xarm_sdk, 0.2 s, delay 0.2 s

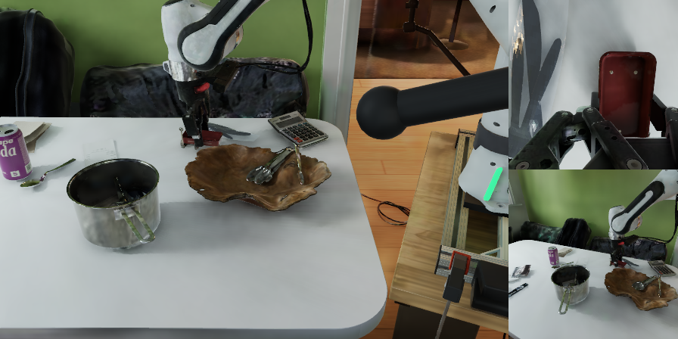R 675 17 34, -10 -3 -99, -22 98 0, 51. Camera 95 959 631, 35 -77 -53, -91 -42 0
arm.set_servo_cartesian([675.1, 16.5, 33.8, -179.7, -6.2, -167.5])
arm.set_gripper_position(495)

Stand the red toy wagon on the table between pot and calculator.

arm.set_servo_cartesian([672.9, 15.5, 33.9, -179.7, -6.4, -167.5])
arm.set_gripper_position(677)
